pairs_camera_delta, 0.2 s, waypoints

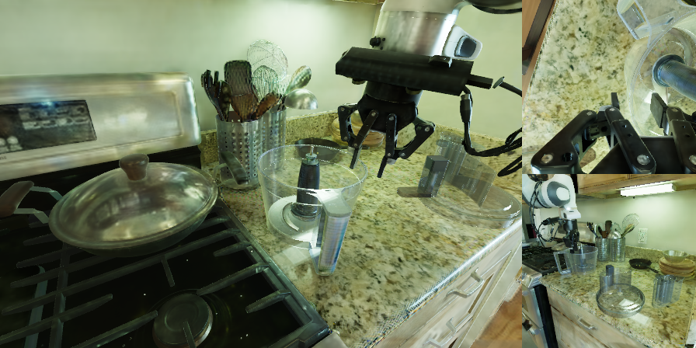R 179 -14 430, -8 86 50, -82 -34 46, 40. Camera 346, 0 -89 -45

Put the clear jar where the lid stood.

position x=+0 y=+29 z=+18 rotation rx=+0.7 ry=-2.4 rz=-0.5 grip=-1
